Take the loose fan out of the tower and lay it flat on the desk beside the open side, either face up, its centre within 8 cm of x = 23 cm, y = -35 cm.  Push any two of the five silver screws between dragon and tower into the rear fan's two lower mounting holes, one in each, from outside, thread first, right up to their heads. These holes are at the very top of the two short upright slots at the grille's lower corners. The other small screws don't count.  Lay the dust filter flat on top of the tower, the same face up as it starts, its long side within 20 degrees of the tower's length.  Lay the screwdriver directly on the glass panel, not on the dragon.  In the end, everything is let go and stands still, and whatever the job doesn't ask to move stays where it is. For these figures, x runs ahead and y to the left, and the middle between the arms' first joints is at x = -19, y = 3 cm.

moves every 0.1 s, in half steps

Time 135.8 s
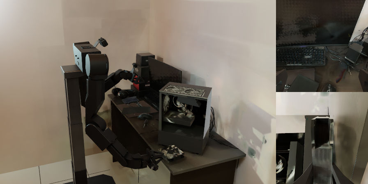C520 R542729604593500538500600501024e439684599 L511660759586537535537502407099e404684729

hold
hold
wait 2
R500510500
R500518500
R500540500
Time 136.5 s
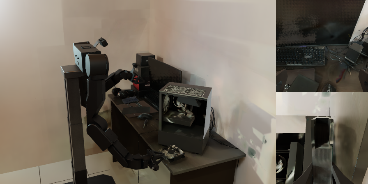C520 R542730604593498538502600499024e441684599 L511660759586537535537502407099e404684729

R496554500
R494552498504502506490
R492540498504502508490
R492526498502502506490
R496514498
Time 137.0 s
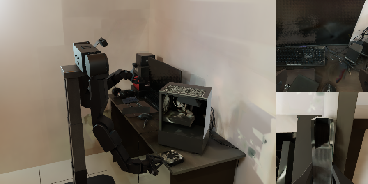C520 R542738605593500538500600500024e450683597 L511660759586537535537502407099e404684729

R500506498500502500527
R498502500500500500527
R498504500502500502523
R496504498502500502505
R496506500
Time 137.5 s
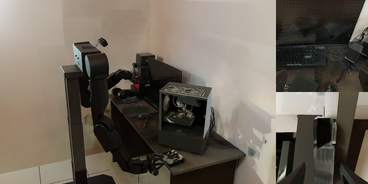C520 R542737605592499538501600500049e451683597 L511660759586537535537502407099e404683729

hold
hold
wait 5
R486500495 L486514507510506503500
R473500490 L471526512520512507500
R441498483496498502500 L433562528539522516500
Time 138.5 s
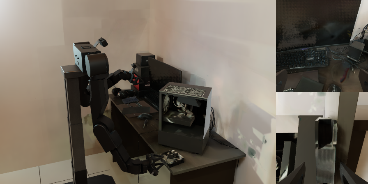C520 R541737603592499538501600500049e447683597 L508661760589533532529513405099e397681733

R409500477494498506500 L410584537555530521500
R408478505481484523491 L395604550562530528493
R443468525477480525491 L436570534533516520493
R463410548463466524495 L438568530533516518500
R466386572454454539492 L430568530551530515500
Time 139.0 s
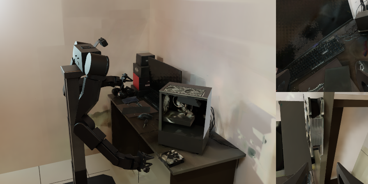C520 R525735603582531548475595483038e423679593 L491676767592529525504557418092e370668748

R457370585447446549492 L392610544560532531500
R443364591441442557487 L391614550560530531494
R445350593439438558492 L398604544558530527494
R466356574450448541493 L398604542558532527493
R483376559467462520500 L394612540556532529500
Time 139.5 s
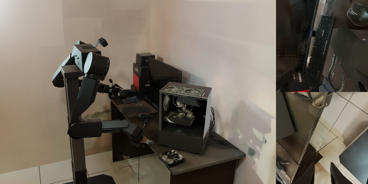C520 R513716617534581548451559436022e421674581 L467698777593535515471591470083e354650759

R503428546490478497500 L410618537548524525500
R503478526500492496500 L428622532535516522500
R494500508 L463618520517508515500
R496502506 L493610512502498508500
R496502508 L510578507
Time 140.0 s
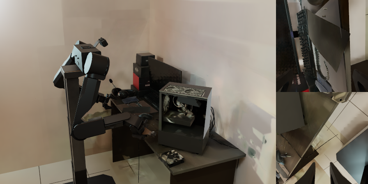C520 R514710621532581548455558432021e426674577 L457723782590541513459591495082e357652759

R494500508 L504558504
R496500506 L496532502
R496502504 L500514502
R496502504 L504504498
R496502502 L504504498
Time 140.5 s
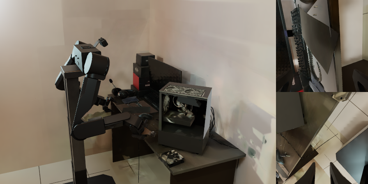C520 R513710621531582549456558432021e426674577 L457728783589543514458590494082e360656758

L504504498
L504504498
hold
hold
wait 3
L510510501
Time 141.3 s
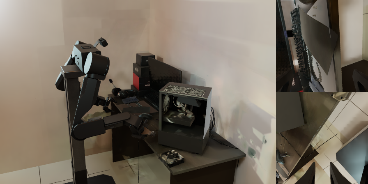C520 R513710622531582549456558432021e426674577 L457729782589543514458590494082e361657757

L518522503
L538544504500500500500
L548562505
L553574509498500502500
L545578509
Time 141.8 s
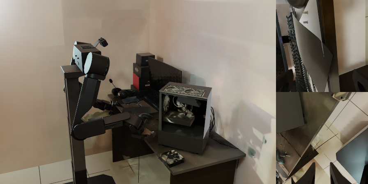C520 R513710622531582549456558432021e426674577 L470740782591541511460591496082e375666756

L519562511
L496546506498496506500
L486534505
L484534503
L488520503
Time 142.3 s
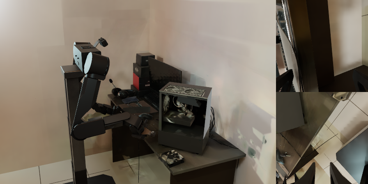C520 R513710622531582549456558432021e426674577 L471749783590542512458591495082e384670755

L482514501
L468510502
L458508500
L464490498500500494491
L466478498501498488491
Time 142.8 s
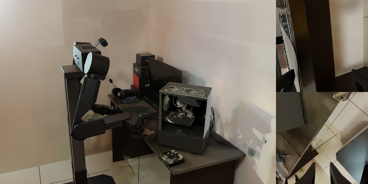C520 R513710622531582549456558432021e426674577 L467748782592539511462592496075e383671754

L488466507503496478464
L510458507504498466470
L508480508503496476471
L507496510499494486489
L497496512500496492500
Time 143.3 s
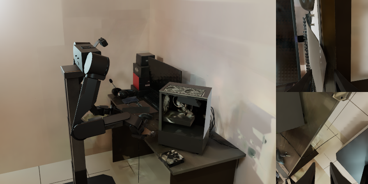C520 R513710622532582549456558432021e426674577 L469741781598518511482598498030e386673751

L493502514
L495500510
L496498508
L496498508
L496498508
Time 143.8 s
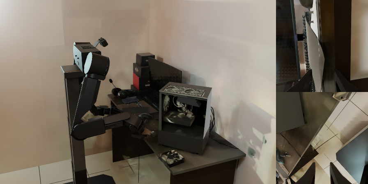C520 R513710622532582549456558432021e426674577 L469741782598518512482598498030e386673751

L496498506
L498500504
hold
hold
hold
